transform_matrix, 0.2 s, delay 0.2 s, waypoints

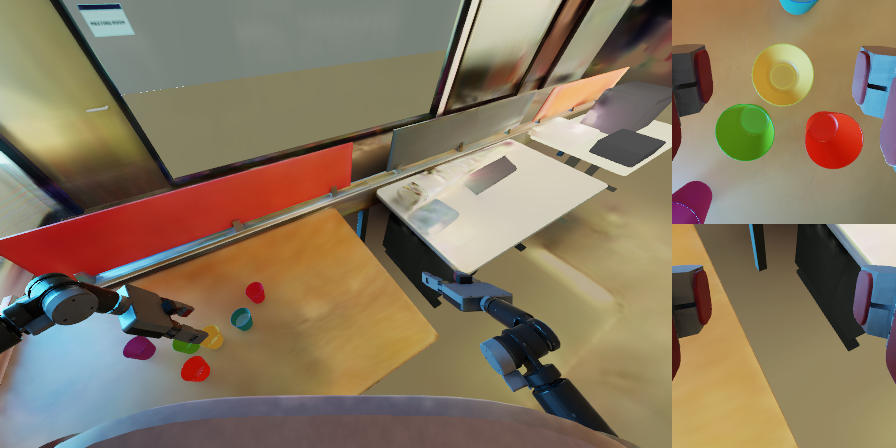R 530 -399 257, 72 2 -69, 2 -100 -1, 105. L 374 492 199, 18 -19 -97, -74 -67 0, 105. Base. Camera 78 2 1021, 69 0 -73, 0 -100 0
right matrix: 0.689 0.015 0.724 0.530 0.006 -1.000 0.016 -0.399 0.725 -0.006 -0.689 0.257; gripper: 0.105
left matrix: 0.649 -0.740 0.177 0.374 -0.714 -0.673 -0.191 0.492 0.261 -0.002 -0.965 0.199; gripper: 0.105
base: 0.000 0.000 0.000

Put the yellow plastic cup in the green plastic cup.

right matrix: 0.687 0.014 0.726 0.530 0.005 -1.000 0.015 -0.399 0.726 -0.006 -0.687 0.228
left matrix: 0.659 -0.731 0.178 0.374 -0.702 -0.683 -0.201 0.492 0.268 0.008 -0.963 0.171
base: 0.000 0.000 -0.001
